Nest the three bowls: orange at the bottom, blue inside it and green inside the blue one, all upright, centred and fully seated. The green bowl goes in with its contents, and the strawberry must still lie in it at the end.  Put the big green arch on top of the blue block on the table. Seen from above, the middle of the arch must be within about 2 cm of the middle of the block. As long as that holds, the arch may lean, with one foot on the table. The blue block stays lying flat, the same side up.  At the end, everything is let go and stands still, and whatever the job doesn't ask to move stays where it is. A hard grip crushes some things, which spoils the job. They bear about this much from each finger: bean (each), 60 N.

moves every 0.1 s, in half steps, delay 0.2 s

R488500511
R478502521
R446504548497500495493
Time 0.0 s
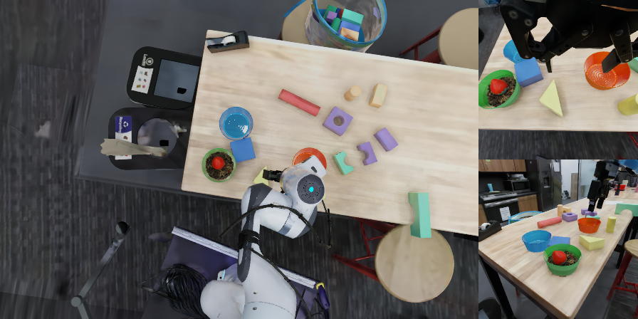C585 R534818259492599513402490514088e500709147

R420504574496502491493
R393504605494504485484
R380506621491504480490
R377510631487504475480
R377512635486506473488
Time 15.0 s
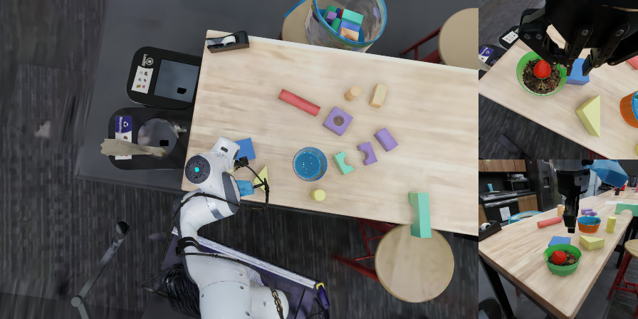C585 R492822267525596509408527470026e497708155

R386538473495470506500
R419536481495480506500
R441534490495490506500
R461524496496496508500
R472514498496500508500
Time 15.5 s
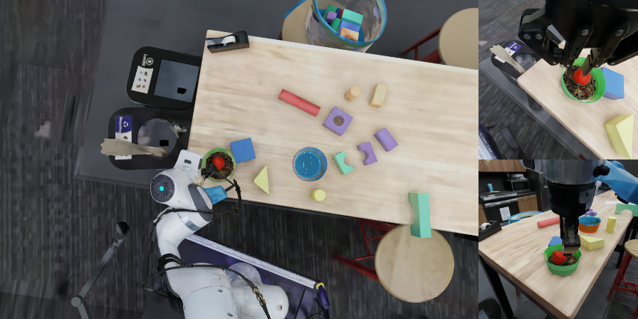C585 R470828261524596514418528451026e496708154

R479506498497500507500
R480502497496500505500
R482500498496502505500
R482500498496502505500
R483500497
R486500500
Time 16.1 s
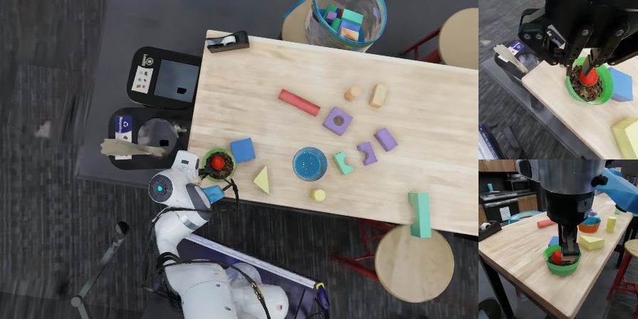C585 R469829261523596514417526450026e496708156

R491498501
R497498502
hold
hold
hold
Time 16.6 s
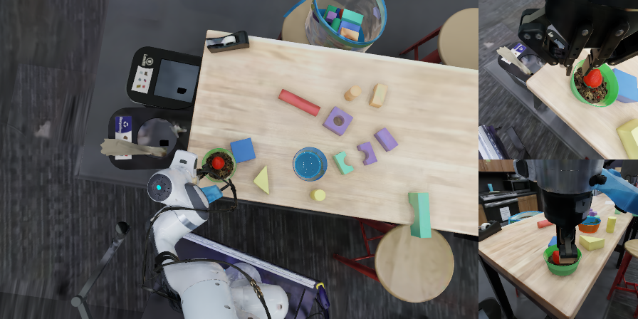C585 R466829261520597513417524450026e496708157

R502498496
R502498496
R503498498
hold
hold
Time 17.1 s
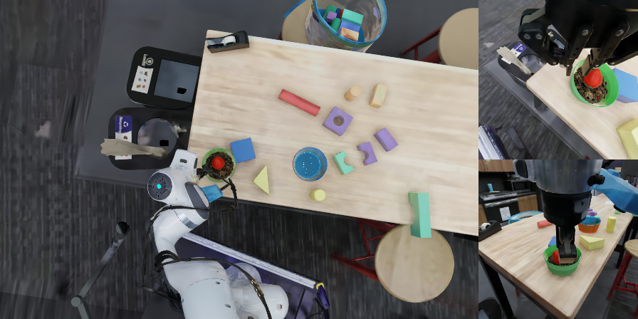C585 R466830261520597512417524450026e496708158

R506514501
R510530503
R515552507
R520570511
R520566515
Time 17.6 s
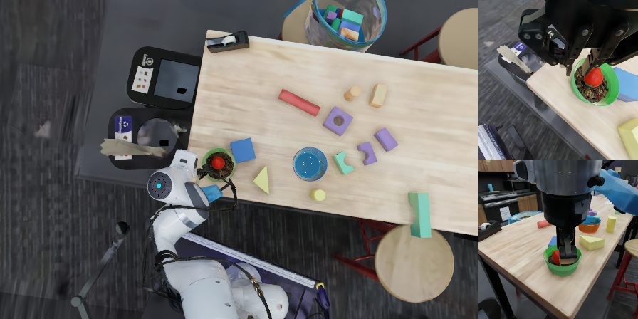C585 R466831260521597511417523450026e496708159

R518558515
R511538512507498500500
R508524511507498500500
R506514508507498500473
R507510507507498500473
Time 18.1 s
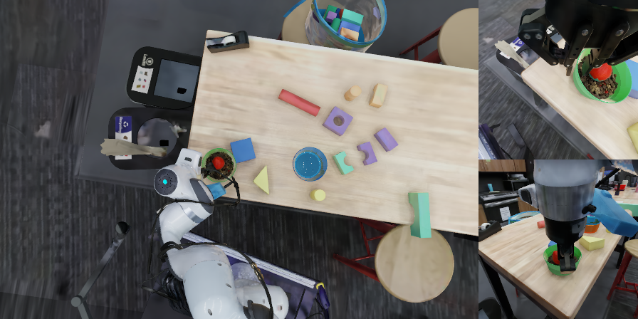C585 R468840261521597509417522450026e495708166

R507508507507498500475
R507508507507498500486
R505508504507500500495
R506508501
R504506499
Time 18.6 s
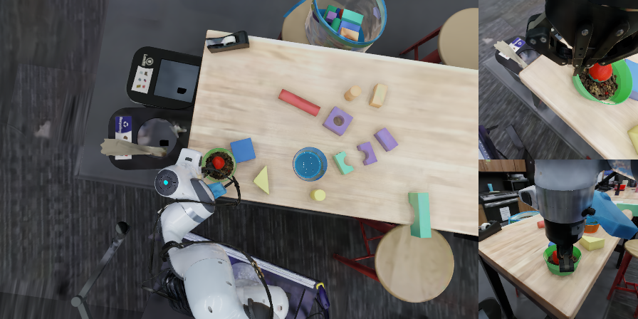C585 R469840262521597511417523449002e495708167

R503506498
R503506498
R503506498
R505506497
R505506497
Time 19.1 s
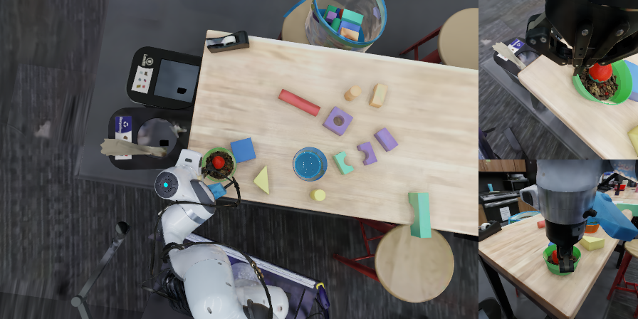C585 R469840262521597513417525450002e495708166

R505490497
R505474497
R505432497
R505392497
R507366495
R501356492
R496380488496494501498
R494408485494494502498
R491442484492494503498
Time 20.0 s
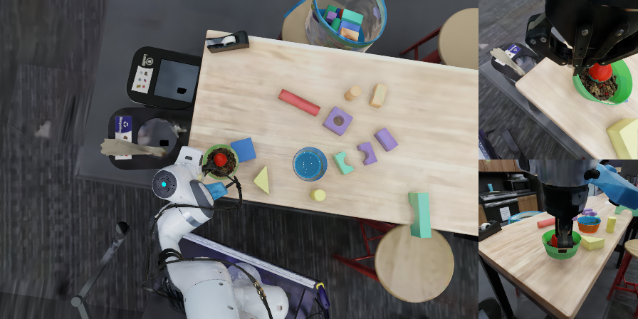C585 R471823264522596515416527453002e496708156

R490464485491496504498
R488476486491496504498
R488480486491496504498
R486480488491494504498
R486480488492494506498
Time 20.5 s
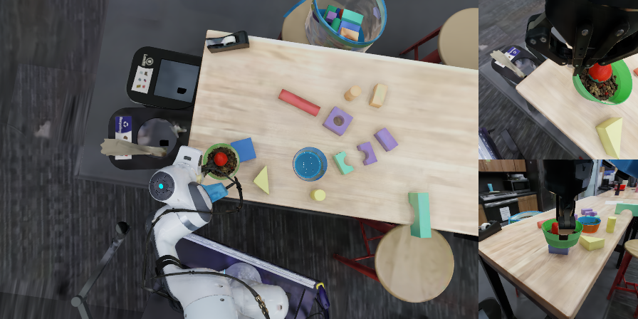C585 R472818264523596515416528453002e497709150

R488482489493496505498
R494486492
R498492494
hold
hold
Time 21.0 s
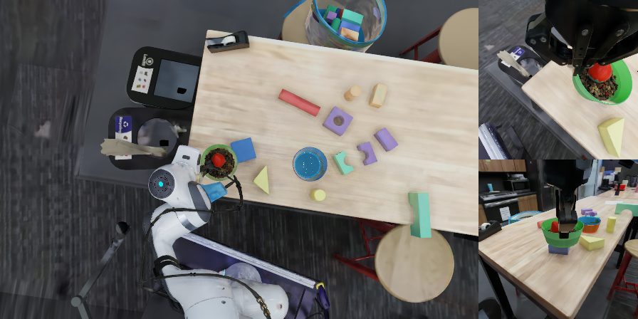C585 R470816262520597513417524450002e498709150

hold
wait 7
R517504503
R533502506502504499498
R575502513502514499498
R611500519502522499498
